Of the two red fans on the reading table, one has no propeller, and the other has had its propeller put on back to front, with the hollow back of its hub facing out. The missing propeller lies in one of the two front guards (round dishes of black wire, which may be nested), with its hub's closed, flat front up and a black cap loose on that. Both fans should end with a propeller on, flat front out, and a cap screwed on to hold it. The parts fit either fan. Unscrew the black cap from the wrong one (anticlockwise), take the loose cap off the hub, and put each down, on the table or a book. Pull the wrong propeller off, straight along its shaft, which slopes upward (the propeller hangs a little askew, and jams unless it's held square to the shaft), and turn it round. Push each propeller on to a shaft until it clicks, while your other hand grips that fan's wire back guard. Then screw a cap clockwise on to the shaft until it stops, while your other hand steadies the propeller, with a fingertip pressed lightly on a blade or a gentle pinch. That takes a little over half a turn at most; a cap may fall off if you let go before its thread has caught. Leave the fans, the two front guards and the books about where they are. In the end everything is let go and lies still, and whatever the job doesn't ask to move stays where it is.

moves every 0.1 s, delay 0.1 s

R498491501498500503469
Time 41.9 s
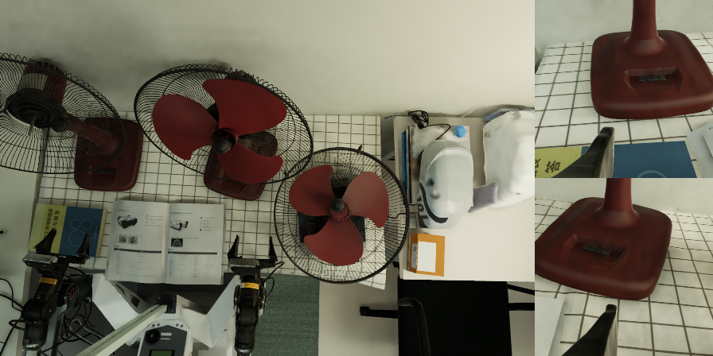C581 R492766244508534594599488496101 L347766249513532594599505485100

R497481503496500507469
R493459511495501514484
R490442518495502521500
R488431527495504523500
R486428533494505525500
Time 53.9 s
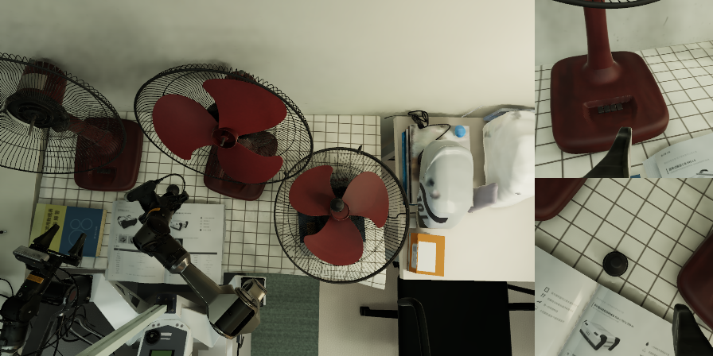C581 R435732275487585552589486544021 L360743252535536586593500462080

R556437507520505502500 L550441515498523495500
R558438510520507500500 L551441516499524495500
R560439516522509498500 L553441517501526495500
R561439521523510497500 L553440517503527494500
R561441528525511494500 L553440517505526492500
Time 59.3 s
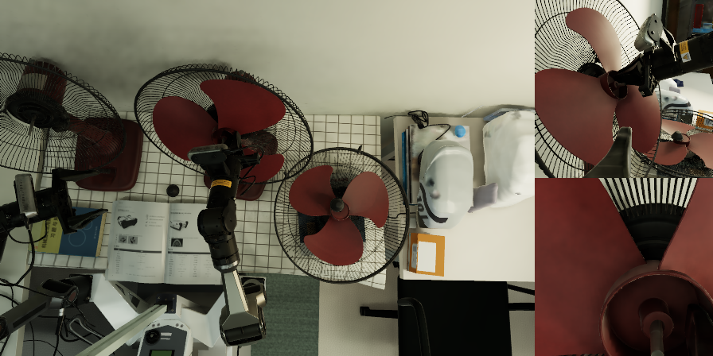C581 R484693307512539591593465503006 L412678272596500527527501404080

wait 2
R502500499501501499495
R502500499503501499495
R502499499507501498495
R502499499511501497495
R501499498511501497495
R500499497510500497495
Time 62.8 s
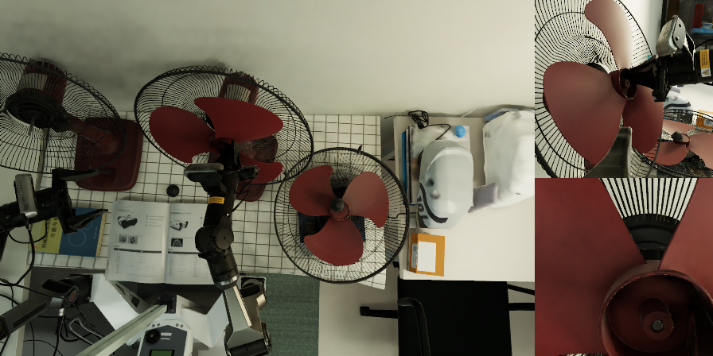C581 R482691301513525596592462497006 L412678272596500527527501404080

R497494489
R499493487
R499493486
R500493487
R500494488
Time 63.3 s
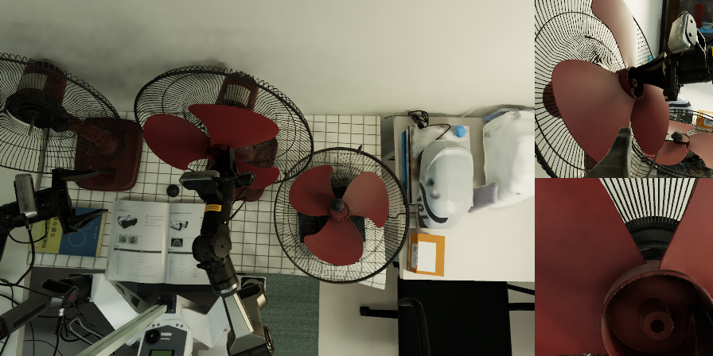C581 R480689296512525596592462499006 L412678272596500527527501404080

R501494491
R502495493
R503496496
R503496498
R503497499
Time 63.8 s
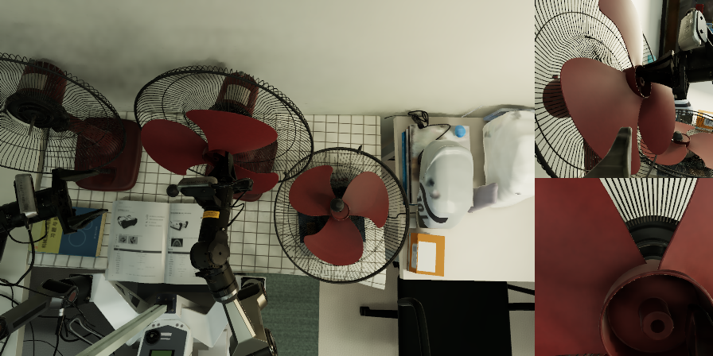C581 R479688294512526596592462499006 L412678272596500527527501404080

R502497499
R502497499
R502497499
R502497499
R502497500
R501498500
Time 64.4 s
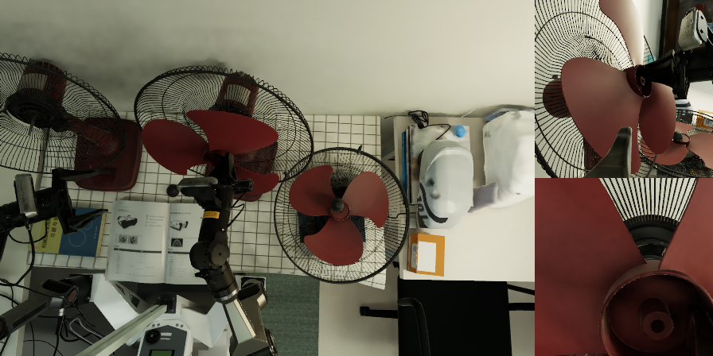C581 R480687293513525596592461498006 L412678272596500527527501404080

hold
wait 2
R500499496 L500501499494501499500
R499497493 L500502497488501497500
R500496486500500507495 L499504494473500494500
R500496480500500513495 L498505491461500491500
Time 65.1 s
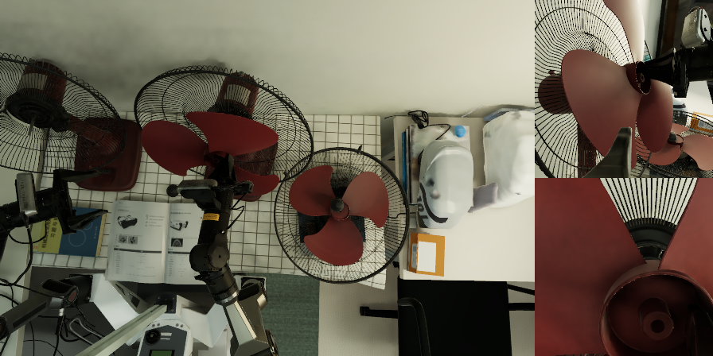C581 R480686291513525596593462497006 L413679272596501526526488404080

R500495476500499524495 L497505486452500489500
R498496475499498532495 L496504482448500489500
R496497474498497538495 L496504481447499489500
R495496474498497540495 L496504481446499489500
R490495472496496541495 L496505481446498489500
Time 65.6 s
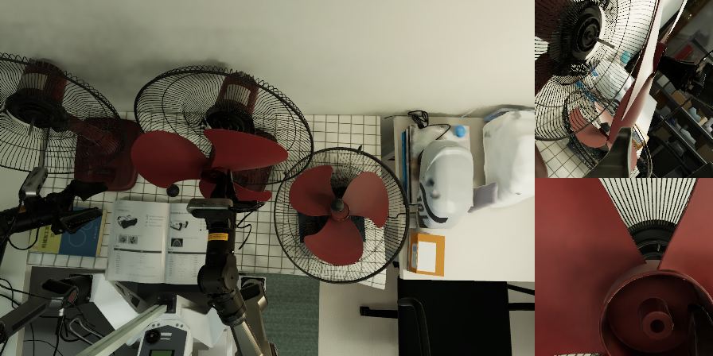C581 R480683280500527596600504499006 L411682267596505526520423440080

R485495470495495541495 L496506481446497489500
R476499469492491539495 L496506481447497489500
R468501468490488537495 L495506482447496489500
R455504470489481533495 L495506483449496489500
R446506471489476530495 L496506483451496490500
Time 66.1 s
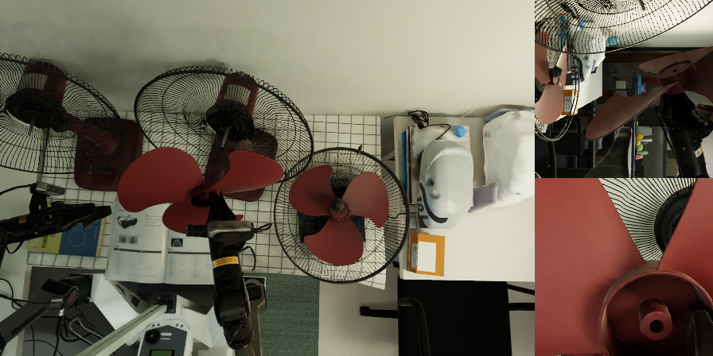C581 R472681267475530592583555505006 L410686262596509526506401514080

R440507477491470526495 L497504486462497493500
R438510483491467524495 L497502488472497495500
R439512491492466524495 L498500491486498498500
R441511496492467525495 L498499493495499499500
R445516503489468525495 L498498495
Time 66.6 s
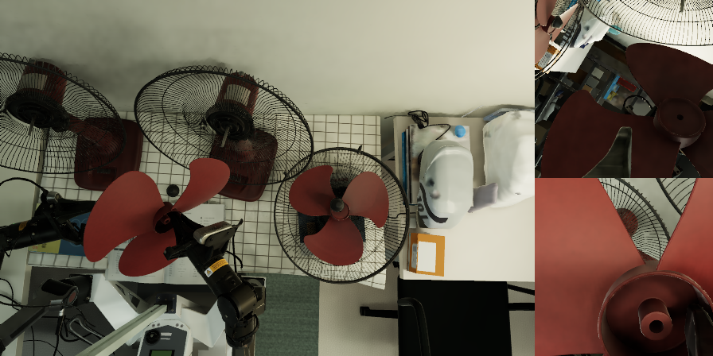C581 R448683258430522568552581527006 L409688259596512525498414551080

R447519506486470525495 L498497496
R449522503483471523495 L498496496
R451522500482473521495 L498496496
R462519499484479516495 L498497497
R471513497488485512495 L499498498
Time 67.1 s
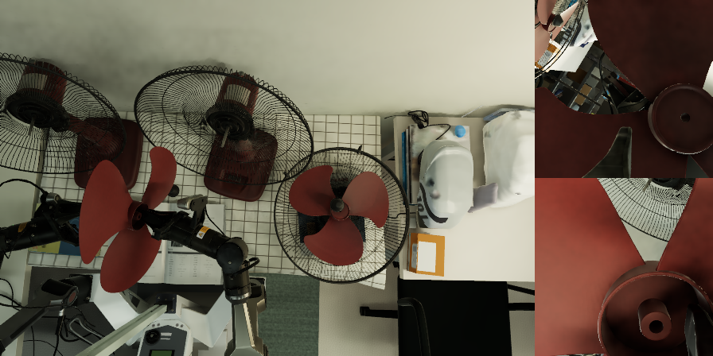C581 R428692260406510534517597520006 L409687258596512525498414551080

R484507497493491508495
R492504499496495505495
R496503499498497504495
R497503500498497503495
R497503500498498503495
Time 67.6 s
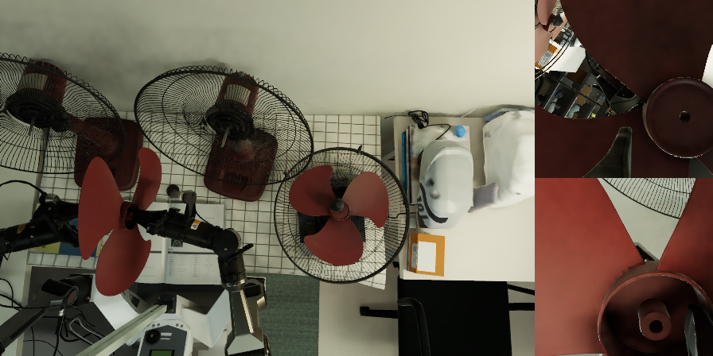C581 R425693260404507529512598516006 L409687258596512525498414550080

R498502500498498502495
R498502500
R499502500
hold
hold
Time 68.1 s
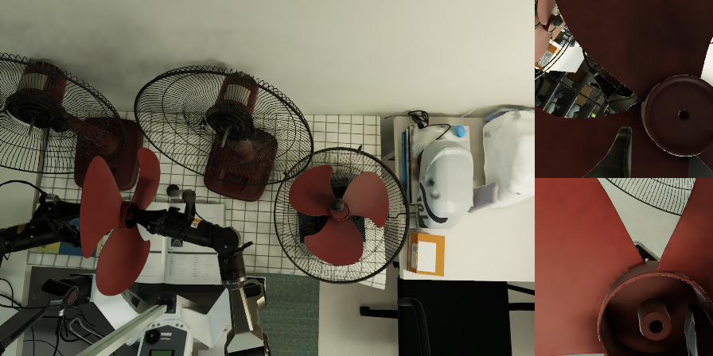C581 R424694260404505527510598515006 L409687258596512525498414550080

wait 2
L505499501500503499500
L511498502500505498500
L521498504501509497500
L530499506501513495500
L530500506501513495500
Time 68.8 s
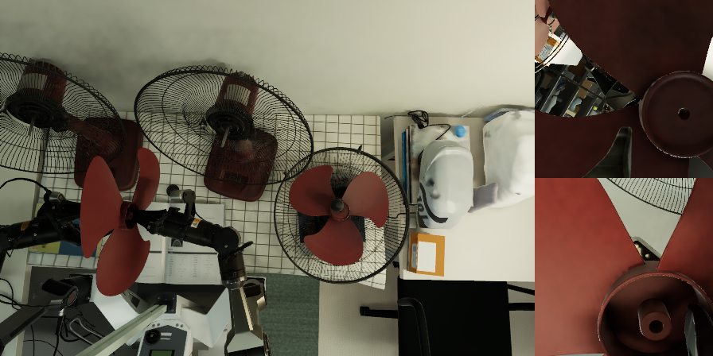C581 R424694260404505527509598515006 L414687258598510518499413550080

L527500505501512494500
L520500502500509495500
L515500501500507496500
L509500500500505498500
L505500500500503499500
